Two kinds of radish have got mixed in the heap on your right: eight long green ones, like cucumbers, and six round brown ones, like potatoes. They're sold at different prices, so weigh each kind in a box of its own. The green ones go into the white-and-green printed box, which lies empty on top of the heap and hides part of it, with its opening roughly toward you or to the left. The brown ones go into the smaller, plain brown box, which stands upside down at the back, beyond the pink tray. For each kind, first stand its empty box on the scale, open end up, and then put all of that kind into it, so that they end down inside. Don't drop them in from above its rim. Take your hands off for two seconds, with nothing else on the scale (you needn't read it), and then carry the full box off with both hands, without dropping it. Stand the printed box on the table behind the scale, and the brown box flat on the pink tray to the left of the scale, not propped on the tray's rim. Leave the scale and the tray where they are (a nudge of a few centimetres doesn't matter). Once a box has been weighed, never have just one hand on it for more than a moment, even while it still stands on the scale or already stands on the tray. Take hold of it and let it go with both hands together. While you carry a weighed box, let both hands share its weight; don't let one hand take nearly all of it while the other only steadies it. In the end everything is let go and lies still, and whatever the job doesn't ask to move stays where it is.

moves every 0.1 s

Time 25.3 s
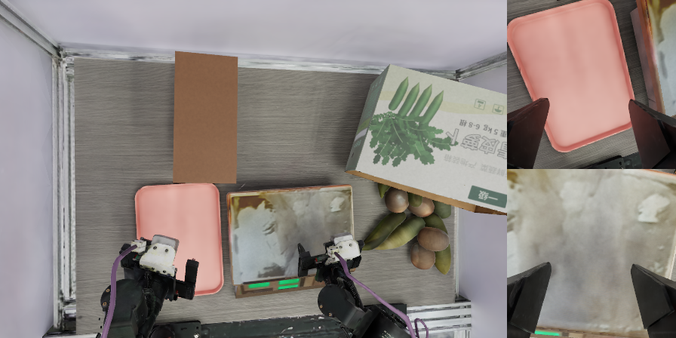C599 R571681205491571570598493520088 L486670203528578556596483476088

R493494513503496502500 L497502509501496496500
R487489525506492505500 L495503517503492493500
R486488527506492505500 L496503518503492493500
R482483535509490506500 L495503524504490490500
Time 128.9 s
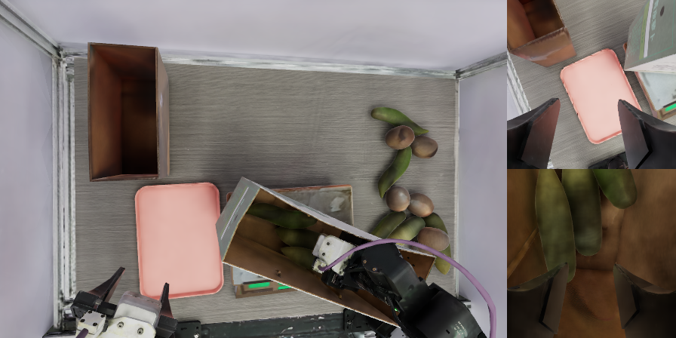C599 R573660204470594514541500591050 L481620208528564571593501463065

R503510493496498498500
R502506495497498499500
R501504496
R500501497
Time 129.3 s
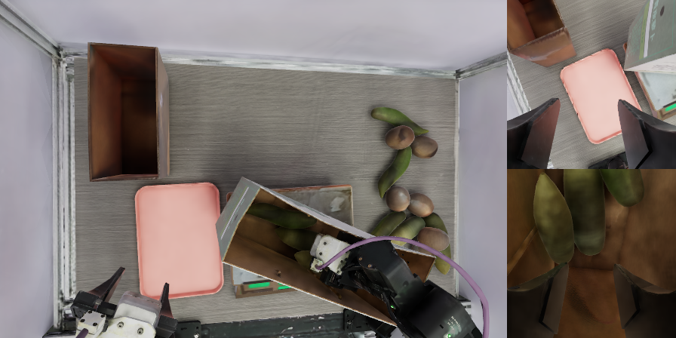C599 R573662203471595512539501592050 L481620208528564571593501463065

R501500498
R501500498
R501500498
hold
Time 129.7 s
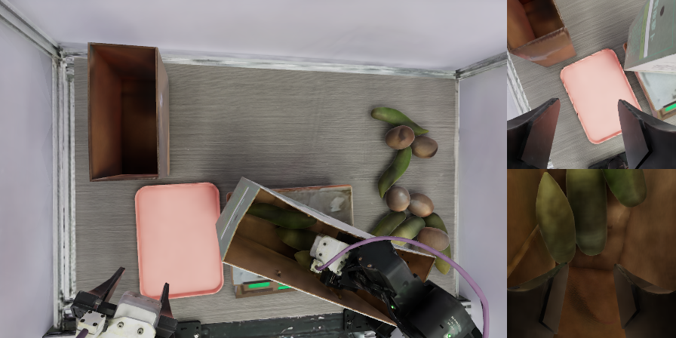C599 R573662202470595511539502592050 L481620208528564571593501463065

hold
hold
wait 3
R497487501501501505500
R494473500502500510500
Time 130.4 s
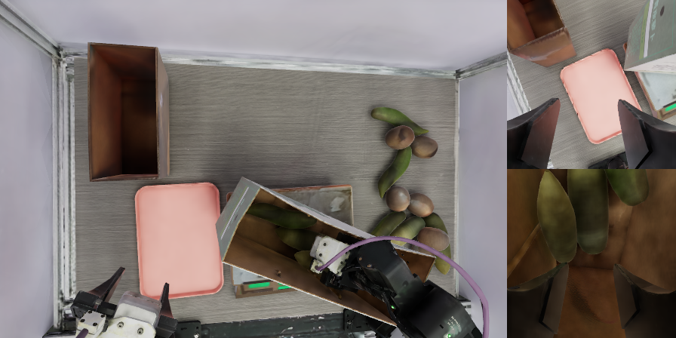C599 R573662201470595510539503592050 L481620208528564571593501463065

R491451500505500518490
R488430501508500525490
R493417500510500529492
R499410496511500530500
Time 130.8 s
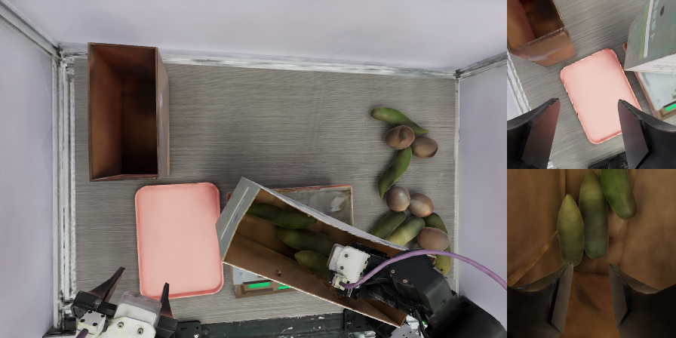C599 R570646203452586514538506592040 L481620208528564571593501463065

R505408491511500530500
R508409487511499529500
R513411488511500529500
R517414490511501528500
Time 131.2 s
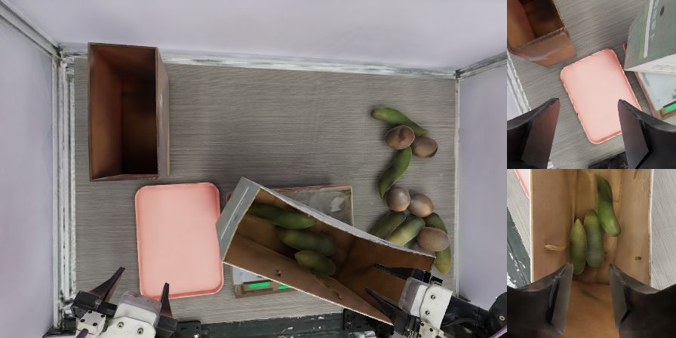C599 R573620203431567525538504592040 L481620208528564571593501463065

R522432501509506523500
R524451512506511518500
R522473520501512513500
R523488529498516509500
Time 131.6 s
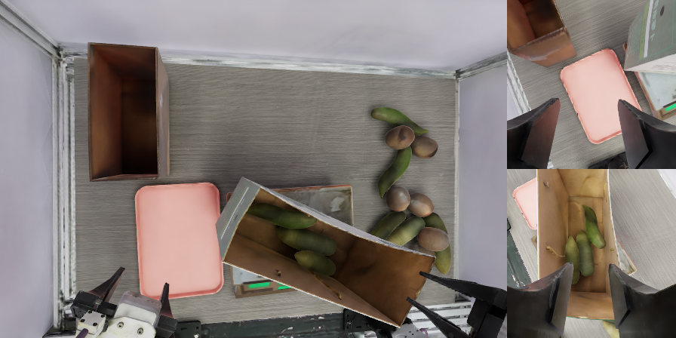C599 R582606206424553538547504588040 L481620208528564571593501463065

R525493534499519506500
R520493528501516505500
R521498532501518503500
R525503536501520502500
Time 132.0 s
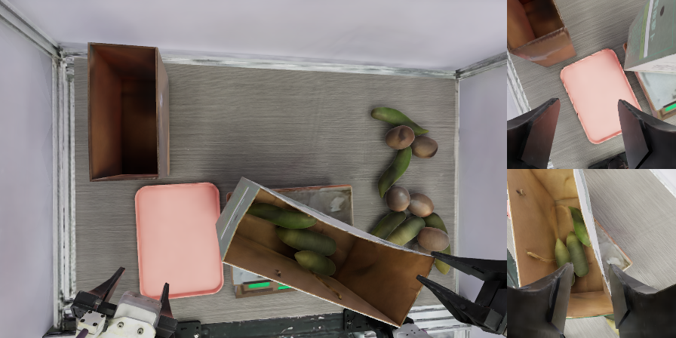C599 R587608213429554546559510580040 L481620208528564571593501463065

R522499529503517502500
R525499530504519501500
R527497531505520501500
R523494525506517501500
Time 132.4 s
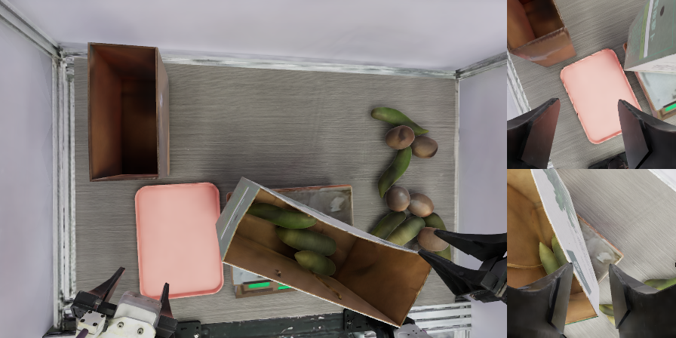C599 R593614221437557553571513569040 L481620208528564571593501463065

R526499528505519501500
R528503530504520500500
R529505530503521500500
R532507532503523500509
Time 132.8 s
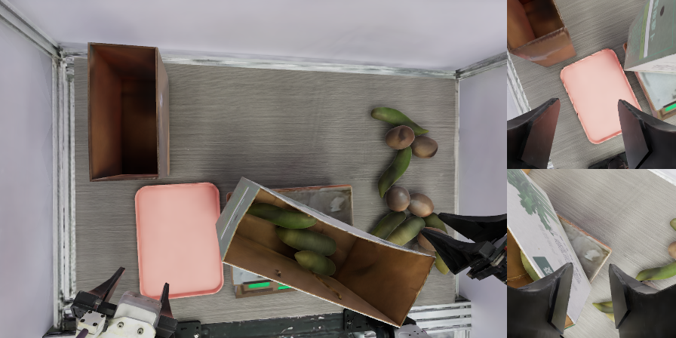C599 R600620228447560560581514557041 L481620208528564571593501463065

R533511532503524499509
R531511529503522499507
R532511527503523499506
R532510527504523499505
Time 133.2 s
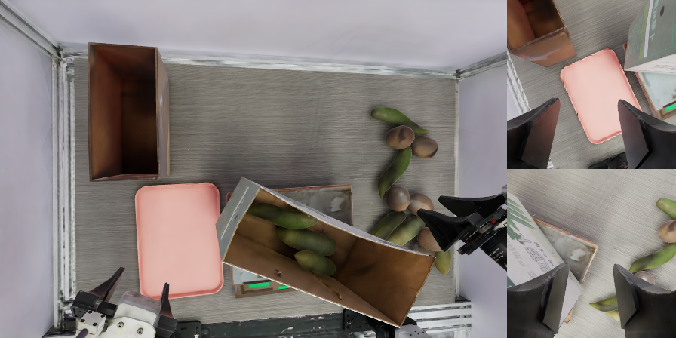C599 R607629234459566564590515541051 L481620208528564571593501463065

R534514526504525499509
R535516526504526499505
R536517525504527498509
R536515525505527498506
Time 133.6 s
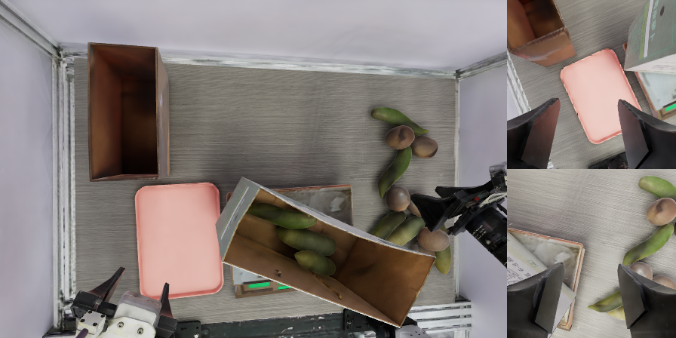C599 R614641239474571565596515522061 L481620208528564571593501463065

R536515524506527498510
R537517523506528498506
R537518522506528497508
R537518522506528497505
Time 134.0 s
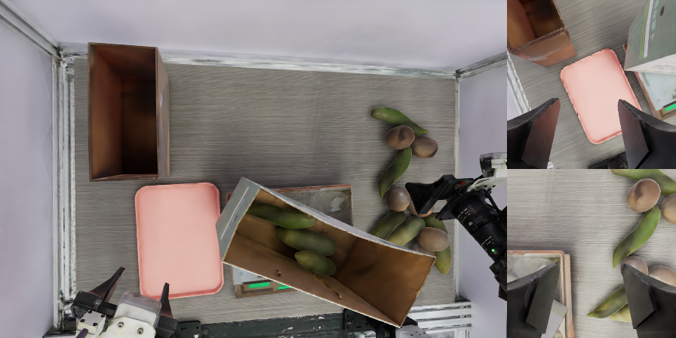C599 R621653242490575566599512501071 L481620208528564571593501463065

R534513521507526497500
R535517520506526497500
R535523520505526497500
R534525519503525497500
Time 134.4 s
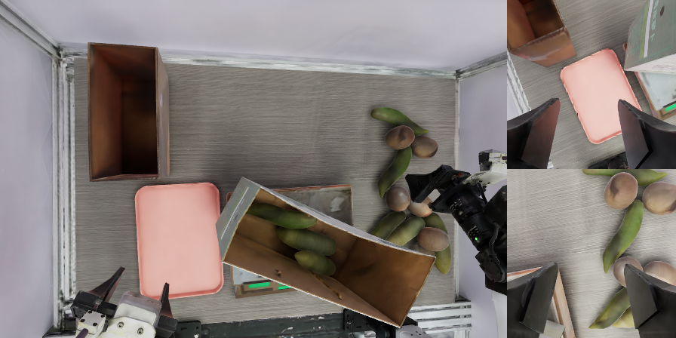C599 R628661244504576565598509483073 L481620208528564571593501463065

R534530518502526497500
R535532518502526497500
R534530515503525497500
R535531514503525497500
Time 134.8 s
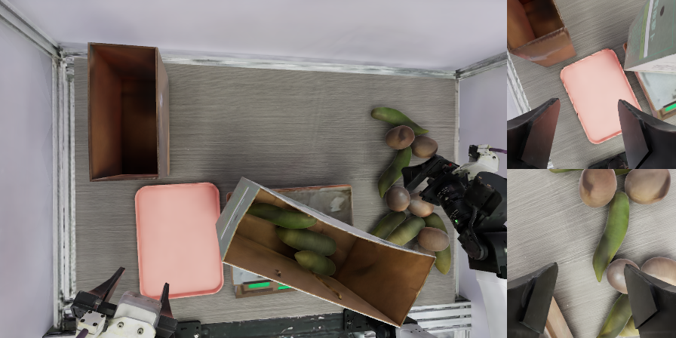C599 R634673246517579559593506465073 L481620208528564571593501463065

R534529513504524496500
R532527513504523496500
R528520512504520496500
R525515510504517496500
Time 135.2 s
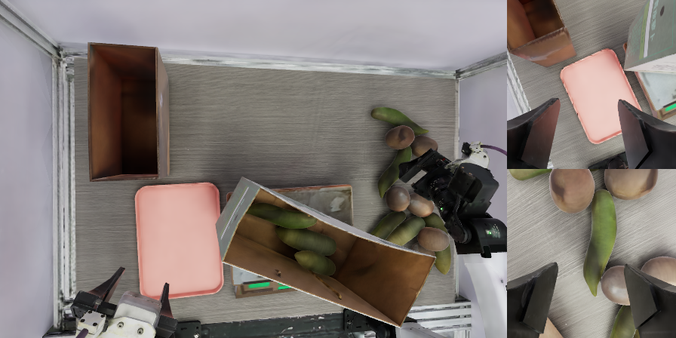C599 R639683248527580554587503451073 L481620208528564571593501463065

R522512508504514496500
R521511506503512496500
R520510505503511497500
R519509505502510497500
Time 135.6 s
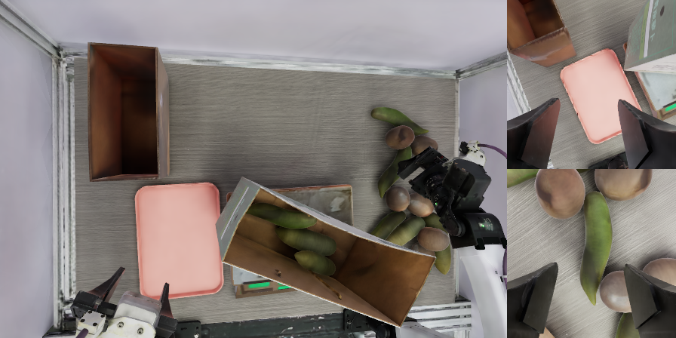C599 R641687248531580551584502446073 L481620208528564571593501463065

R518508504502509497500
R517507504502509496500
R517507504502509496500
R517507504502509496500
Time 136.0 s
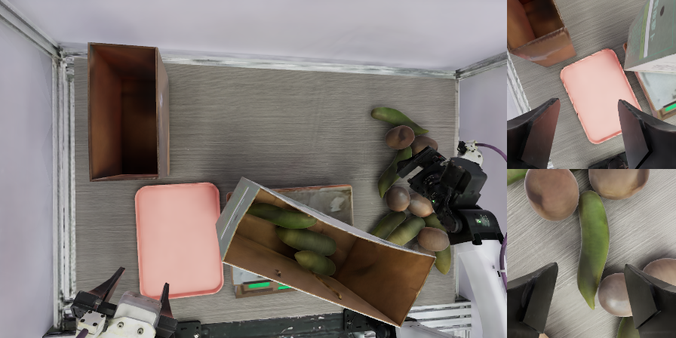C599 R642690248533581549583501444073 L481620208528564571593501463065

R516505504503508497500
R515502504503507497500
R514500503504507497500
R514498504504506497500
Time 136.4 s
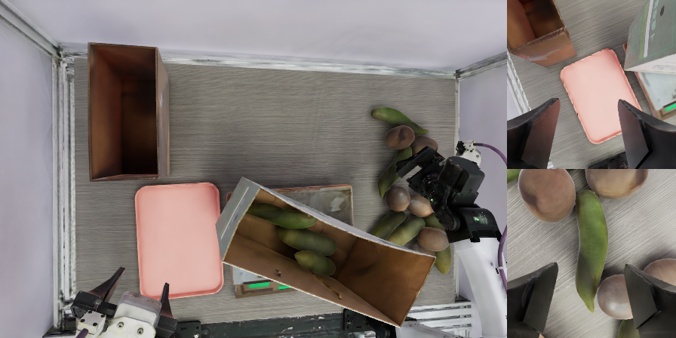C599 R642691248533581548582501443073 L481620208528564571593501463065

R513498504504506497500
R513497504504506496500
R512497504503505497500
R508499502502504498500
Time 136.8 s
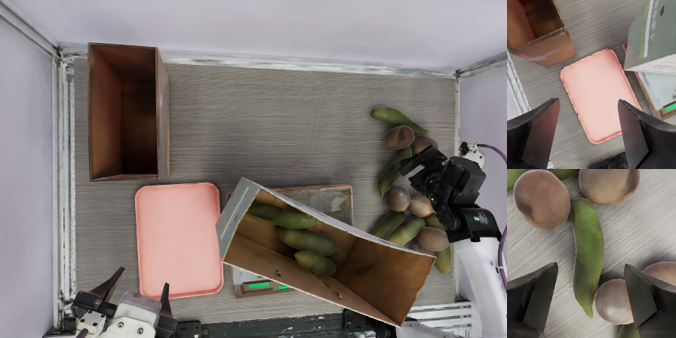C599 R645691248537579549580500440073 L481620208528564571593501463065

R505499501
hold
hold
hold
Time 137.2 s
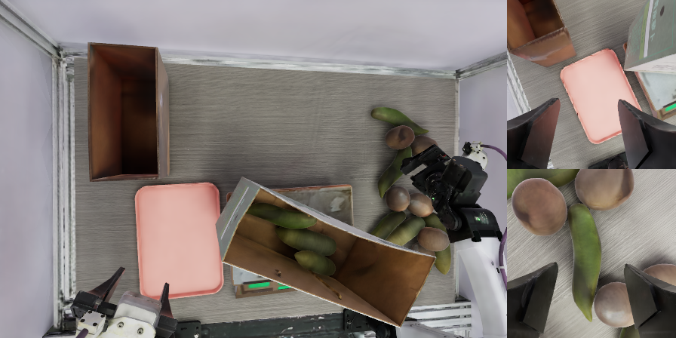C599 R646690249538578549578500438073 L481620208528564571593501463065

R499501499
R499501499
hold
R499501499
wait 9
R498512502500498499500
R498524505501496499500
R499532506501497499500
R500533510502497499500
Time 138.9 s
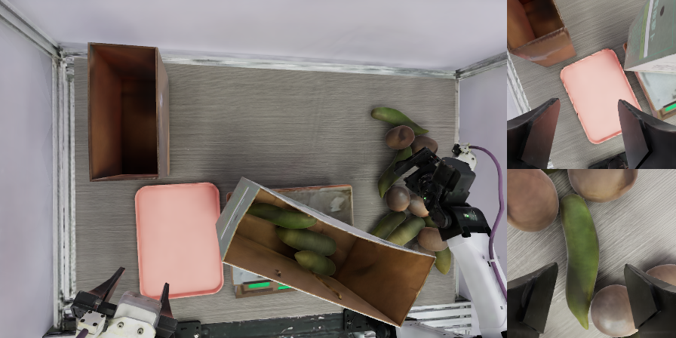C599 R646699247538580546579498439073 L481620208528564571593501463065

R501524514504497499500
R501518515506498499500
R502513514506498499500
R502511513505498500500
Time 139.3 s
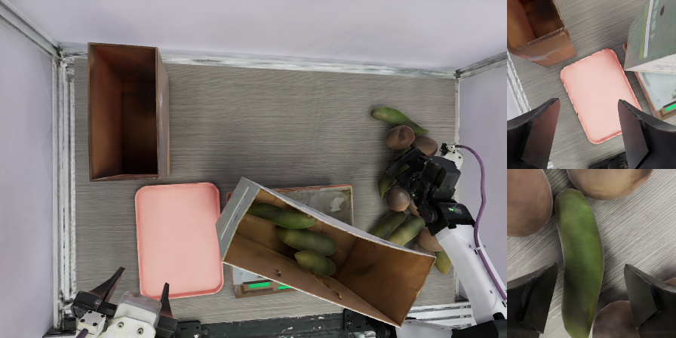C599 R646707248538580547579498439073 L481620208528564571593501463065

R502509512505498500500
R502507511504498500500
R501506509504498499500
R501504509504498499500
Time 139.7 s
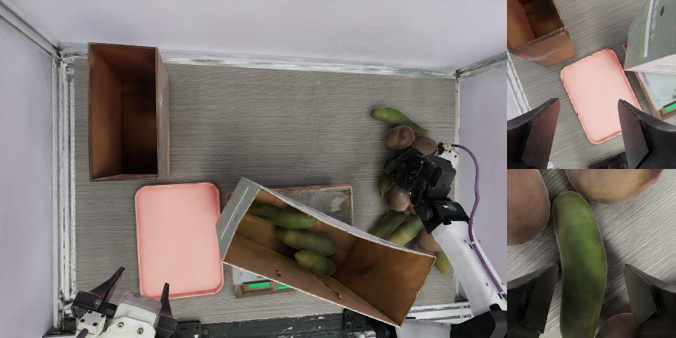C599 R646710249538579548579499439073 L481620208528564571593501463065

R500501508503498499489
R500498507503498499489
R500497507503498500492
R500496506503498499500
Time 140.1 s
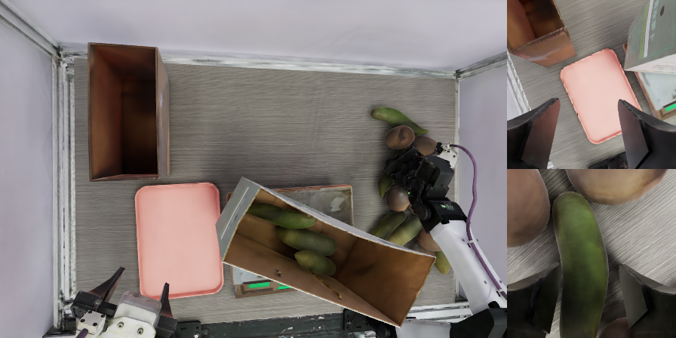C599 R646711250538579549580499439062 L481620208528564571593501463065

R500497506
R500497505
R500497504501499500490
R500498502501500500490
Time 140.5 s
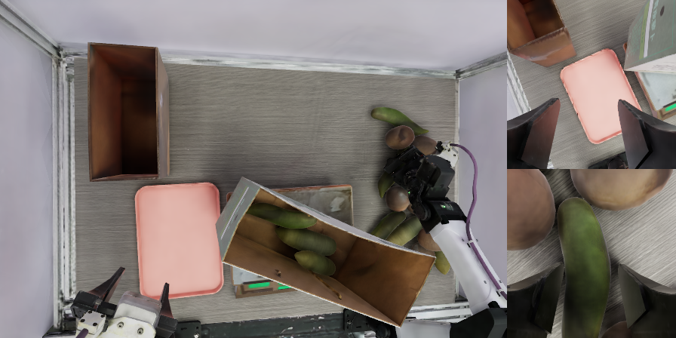C599 R646711251538578551580500440057 L481620208528564571593501463065

R500499501500500500492
hold
hold
hold
R500499501500500500460
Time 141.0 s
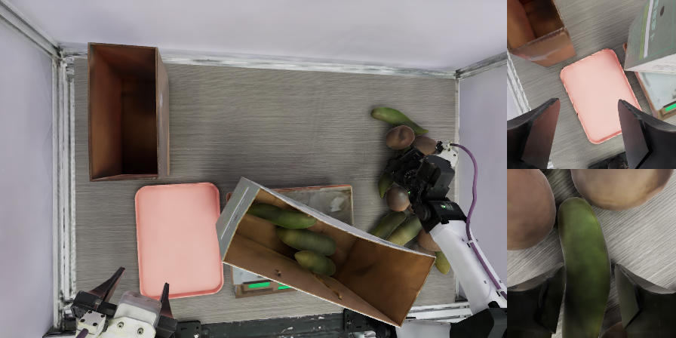C599 R646711251537577551581500441049 L481620208528564571593501463065

R500499501500500500460
R502499499499501499460
R502499499499501500460
R502499499500501500460
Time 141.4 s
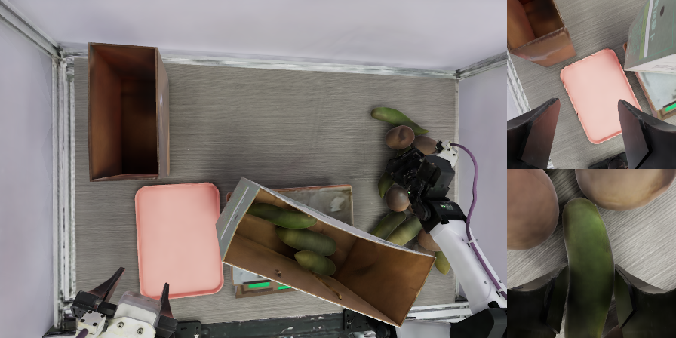C599 R646711251537577551581501441046 L481620208528564571593501463065

R501492499
R501484498
R500468497
R500452497
R499437498
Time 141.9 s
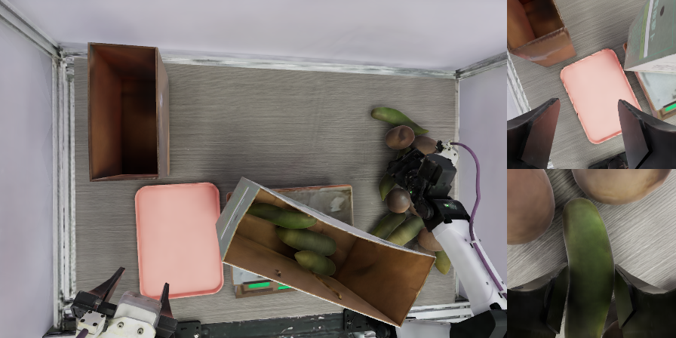C599 R646709249537580547581498441046 L481620208528564571593501463065

R499424501504501499490
R499426502506501499490
R498434502507501499490
R498454500506501499490
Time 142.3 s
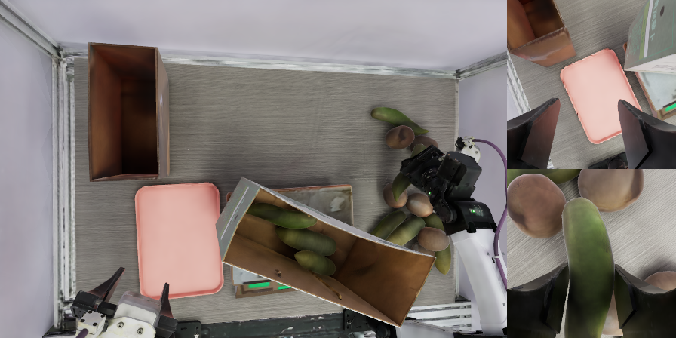C599 R646694250537580547581498441046 L481620208528564571593501463065

R499469498505501499490
R500475501505501499490
R500474505507501499490
R499473507508501499490
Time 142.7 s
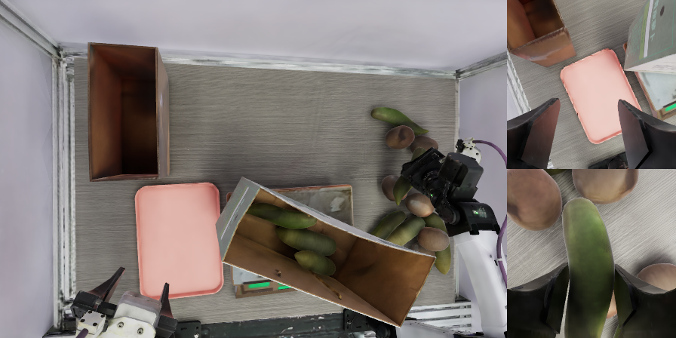C599 R646694248537582544581496441046 L481620208528564571593501463065

R499473508509501499490
R500473508509501499490
R501477508508501499490
R500485507506501499490
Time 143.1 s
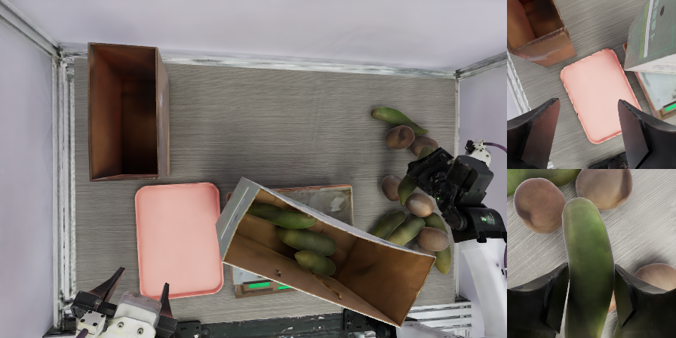C599 R646687249538578549580499440046 L481620208528564571593501463065

R500496505
R499505502
R498506501
R498507501
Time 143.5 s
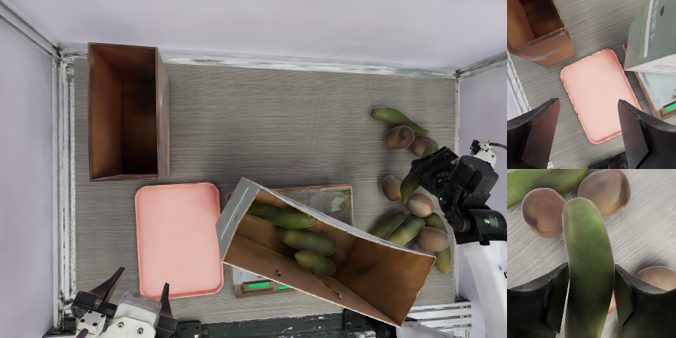C599 R647685250539577551580500440046 L481620208528564571593501463065

R498507500
R498507499
R498507499
R498508498
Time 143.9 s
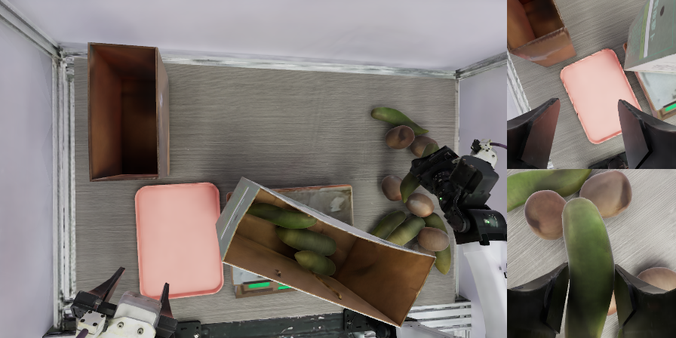C599 R647685251538576552580501440046 L481620208528564571593501463065

R499508498
R499507498
R500507498
R500507498
R500507498
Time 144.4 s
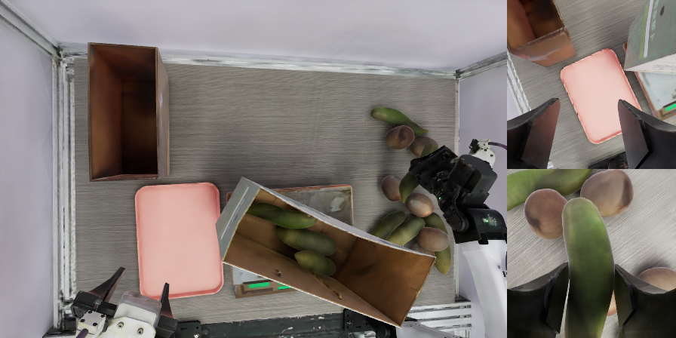C599 R646686251538577551580500440046 L481620208528564571593501463065

R500505498
R500503498
hold
hold
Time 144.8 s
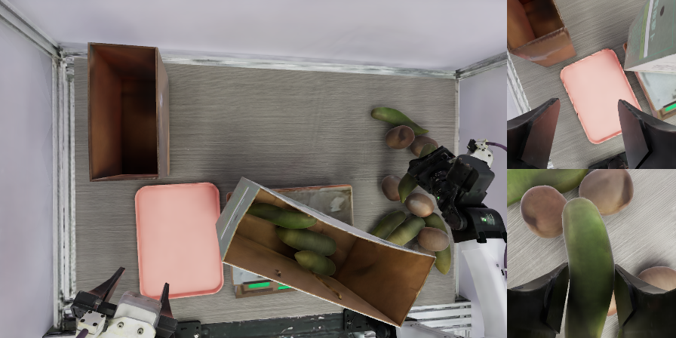C599 R646687250538577551580500440046 L481620208528564571593501463065

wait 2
R493488498500494501490
R485476496500487502490
R474457493501479503490
R464437491502472503490
R460417491506468504490
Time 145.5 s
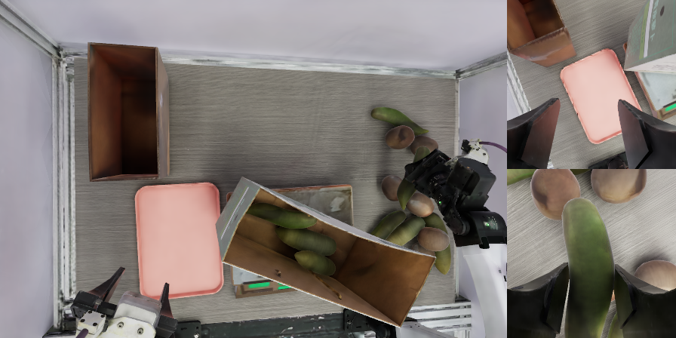C599 R641683248529580552588500452046 L481620208528564571593501463065

R469424497509475503490
R470424495510475503490
R469431489508474503490
R464428487507469503490
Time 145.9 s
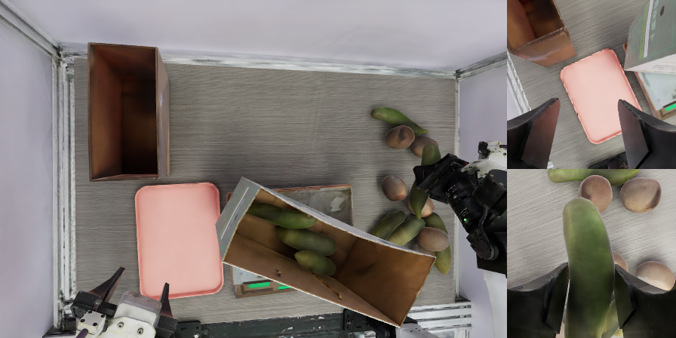C599 R633665248515577562596505471046 L481620208528564571593501463065

R460420485510467504490
R469433486509474504490
R468433483510474504490
R466435480510473503490
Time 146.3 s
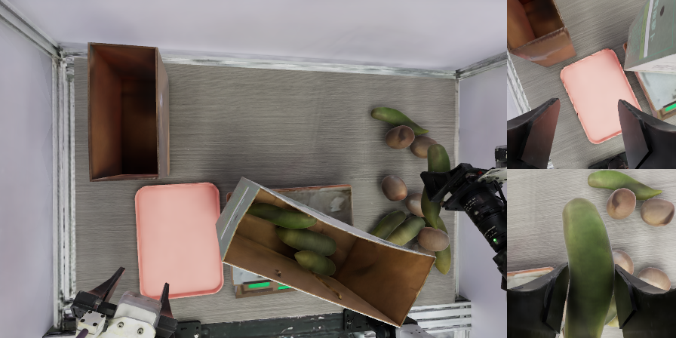C599 R626650246498573568599509493046 L481620208528564571593501463065

R461430479511470504490
R457424476513468504490
R467440479511474504490
R467444477510474504490
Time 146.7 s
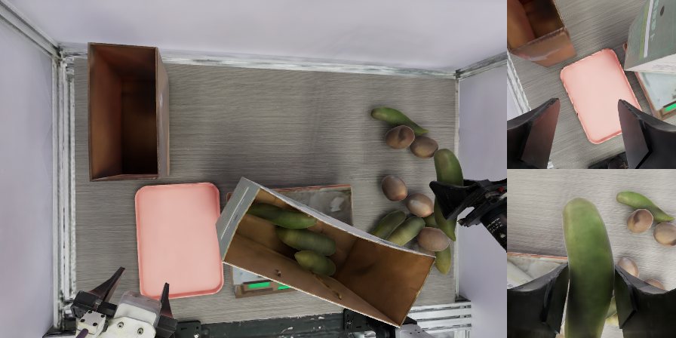C599 R617633243481566572598511515046 L481620208528564571593501463065

R466448473509473503490
R461441470511470504490
R455440469513468504490
R453448467511467505490
